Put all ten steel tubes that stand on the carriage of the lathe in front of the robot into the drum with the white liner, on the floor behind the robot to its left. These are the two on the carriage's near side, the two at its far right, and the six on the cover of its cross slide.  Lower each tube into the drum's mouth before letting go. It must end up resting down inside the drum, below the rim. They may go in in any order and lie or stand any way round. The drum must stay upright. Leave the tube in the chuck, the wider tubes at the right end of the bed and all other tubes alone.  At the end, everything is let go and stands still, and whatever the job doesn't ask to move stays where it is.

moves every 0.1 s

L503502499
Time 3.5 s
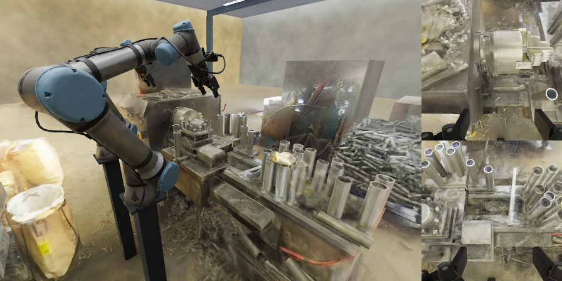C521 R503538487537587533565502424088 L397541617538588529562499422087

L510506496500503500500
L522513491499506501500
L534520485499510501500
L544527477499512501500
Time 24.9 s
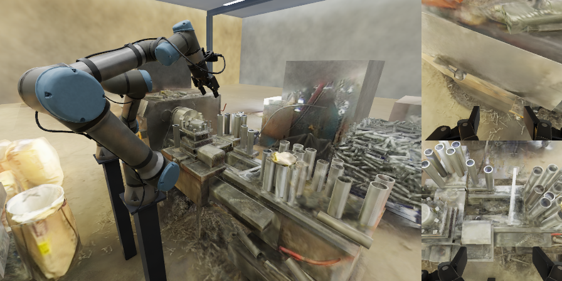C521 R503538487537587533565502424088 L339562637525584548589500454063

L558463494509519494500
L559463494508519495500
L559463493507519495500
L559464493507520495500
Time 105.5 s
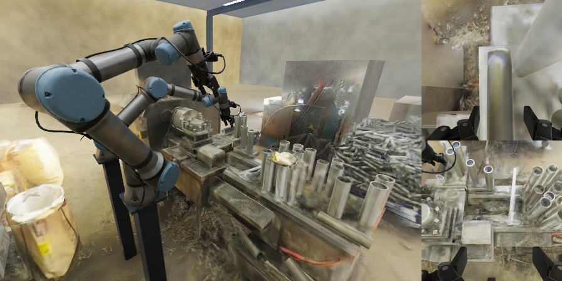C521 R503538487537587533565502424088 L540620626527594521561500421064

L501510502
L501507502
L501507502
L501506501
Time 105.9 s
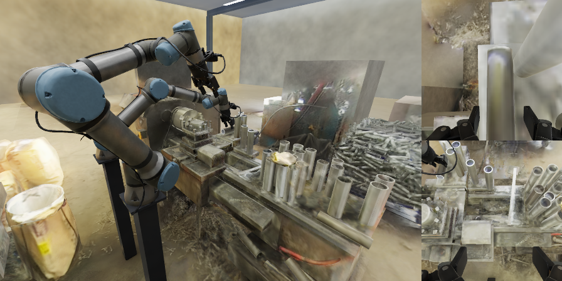C521 R503538487537587533565502424088 L541622627527594520561500421064

L501505501
L501504501
L501505501
L501504501
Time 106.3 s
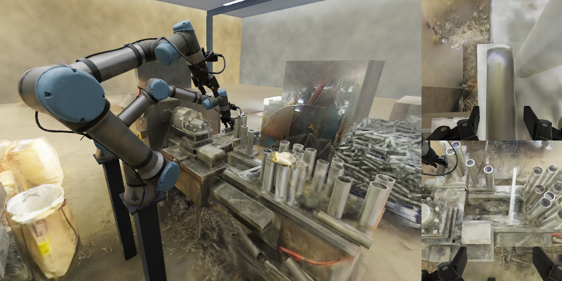C521 R503538487537587533565502424088 L541624627527594520561500421064

L501503501
L500503501
L500503501
L500503501
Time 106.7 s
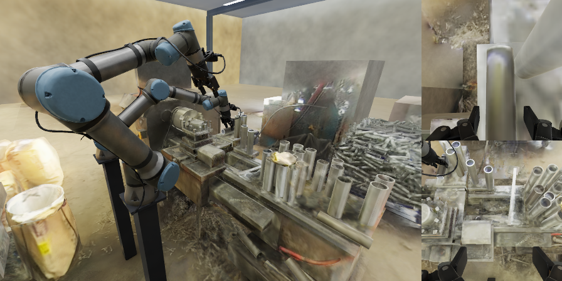C521 R503538487537587533565502424088 L541625627527594521561500421064

L500504501
L500504501
L500503501
L500503501
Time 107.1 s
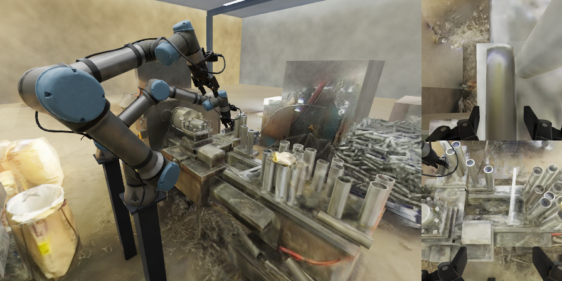C521 R503538487537587533565502424088 L541626627527594521561500421064

L500503501
L500504501
L500504501
L500503501
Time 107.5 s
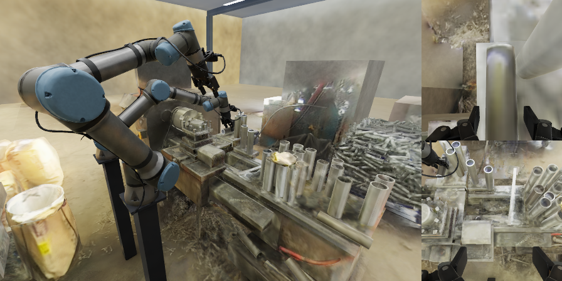C521 R503538487537587533565502424088 L542627628527594521561500421064

hold
hold
hold
hold
L500500500500500500460
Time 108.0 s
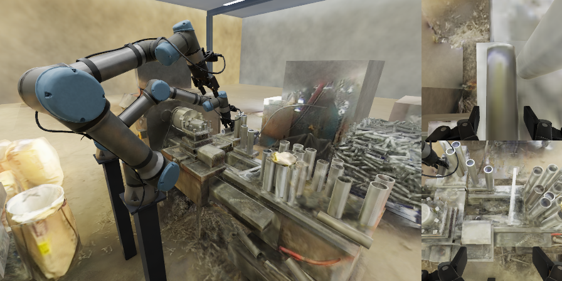C521 R503538487537587533565502424088 L542627628527594521561500421063

L500500500500500500460
L500499500500500500460
L500499500500500500460
L500499500500500500460
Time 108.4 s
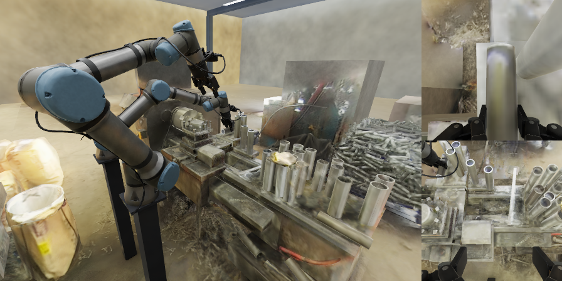C521 R503538487537587533565502424088 L542627628527594520561500421042

L500499500500500500460
L500495501500500500460
L499490501
L498476503
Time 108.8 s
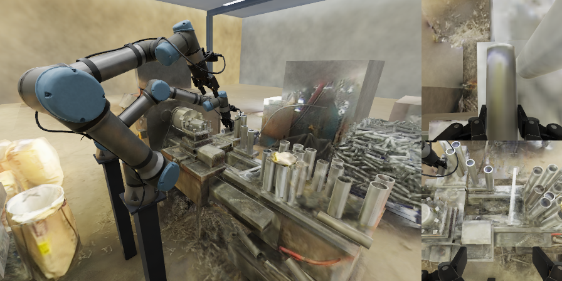C521 R503538487537587533565502424088 L541626628526594520561500421042

L499462503
L497442503
L495433502
L482431500
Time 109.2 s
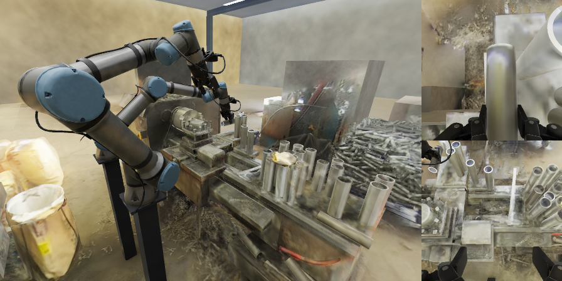C521 R503538487537587533565502424088 L539608629526594520561500421042

L471437497
L457446494501499500490
L452452494
L447456494
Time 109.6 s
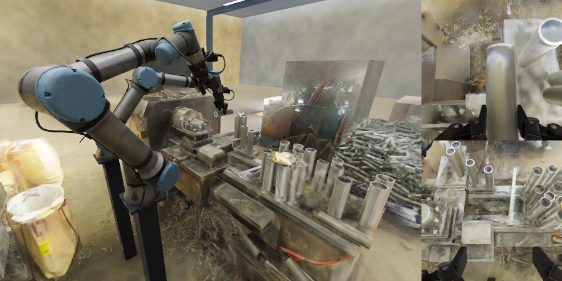C521 R503538487537587533565502424088 L524590627526594521562500421042

L446457494500498499490
L445458494
L444459494
L443460495501499500490
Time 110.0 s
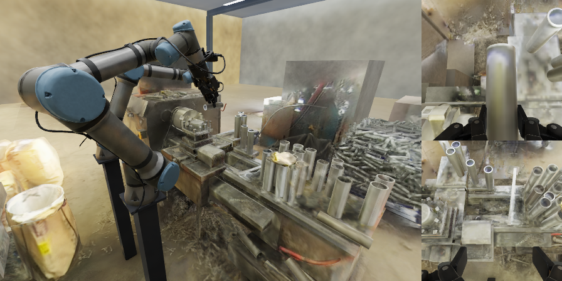C521 R503538487537587533565502424088 L504576625526594521563500422042

L443460495501498500490
L443461495501497499490
L443461495
L443461495500498499490
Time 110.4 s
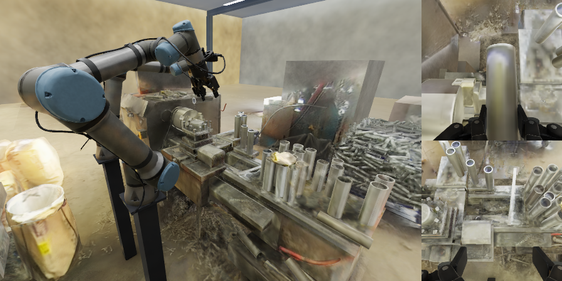C521 R503538487537587533565502424088 L483563623526594522565500424042

L443461495500498500490
L443462495
L443462494500498500490
L443462495500497499490
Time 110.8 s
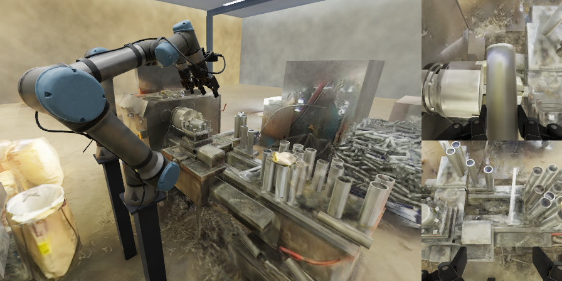C521 R503538487537587533565502424088 L465552622525594522567500426042

L442462494500497499490
L442463495501497499490
L442463494501497500490
L443463495501497500490
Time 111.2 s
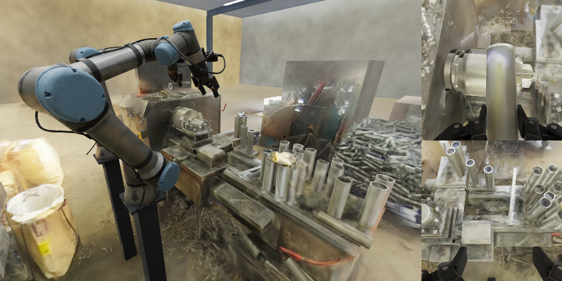C521 R503538487537587533565502424088 L441537620524594524570500429042

L443463494500497500490
L443462495
L443461494501497499490
L443461495501497499490
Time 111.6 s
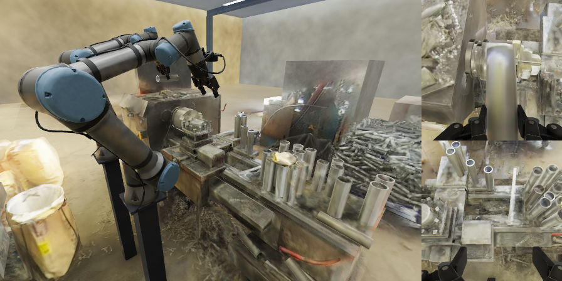C521 R503538487537587533565502424088 L420525618523594524573500431042

L443462494501497500490
L443462495500497500490
L443462494501497500490
L452468495501497499490
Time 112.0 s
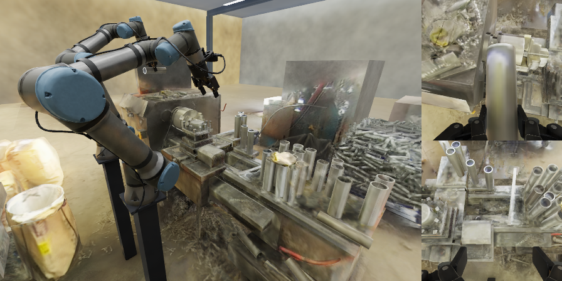C521 R503538487537587533565502424088 L399512617522594525575500434042

L461474495
L480486497
L492492498
L501498499
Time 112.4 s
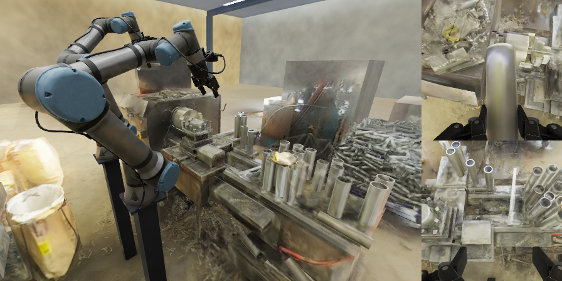C521 R503538487537587533565502424088 L392507616522594526576500435042

L500498499
L500498499
L500498499
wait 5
L498501503500498500490
L492504512499496501490
L483509525499492501490
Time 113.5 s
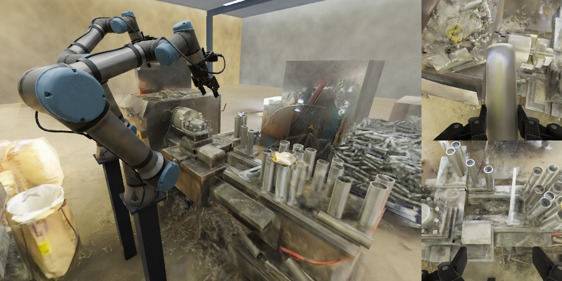C521 R503538487537587533565502424088 L391507618521594527578500437042

L472515538498488501490
L461520549499484500490
L447525556498481500490
L433530561498478501490
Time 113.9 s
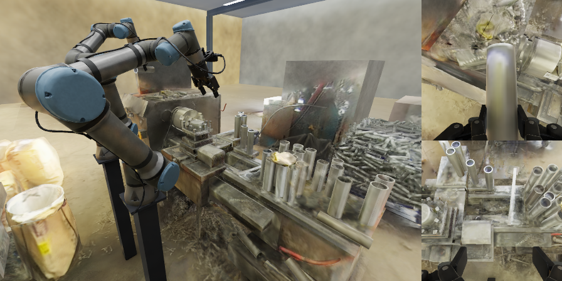C521 R503538487537587533565502424088 L375514636515594529589500455042

L418534561497475501490
L404539558497472501490
L389542551497470500490
L376546540497468500490
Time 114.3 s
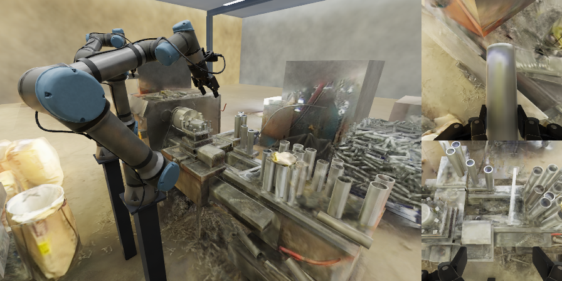C521 R503538487537587533565502424088 L339527656504595530599500489042

L364549526497467499490
L357552509496466499490
L353553491496465499490
L406535488497478499490
